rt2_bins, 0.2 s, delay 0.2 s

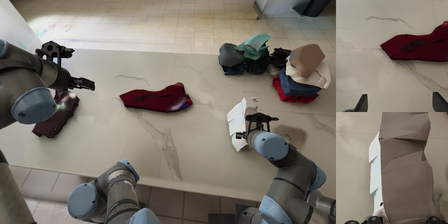R 365 -311 179, 53 -19 -83, -6 -98 18, 45. L 374 408 425, 48 -1 -88, 0 -100 1, 87. Camera 7 4 875, 54 11 -84, 13 -99 -4

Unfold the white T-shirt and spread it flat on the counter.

0 126 138 126 116 126 128 236 128 128 128 128 128 128 1
